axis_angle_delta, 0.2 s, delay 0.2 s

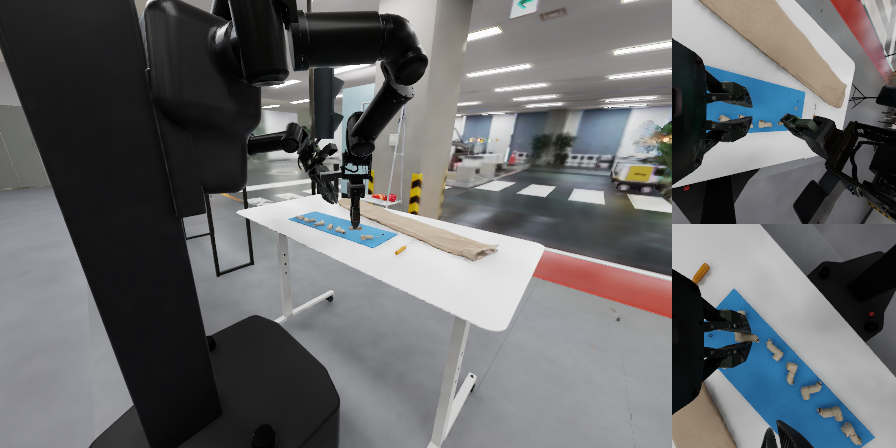R 390 -122 43, 3 4 -100, 64 77 5, 15. L 416 18 105, -3 -64 -77, -98 -12 13, 19. Camera -281 -703 361, 66 67 -33, 71 -70 0

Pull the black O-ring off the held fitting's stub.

right position: 1.8 -1.9 4.2; rotation: 0.84 -0.43 -0.32 31.8; gripper: 0.0
left position: 0.5 -4.2 1.4; rotation: 0.72 0.14 0.67 0.2; gripper: 2.0
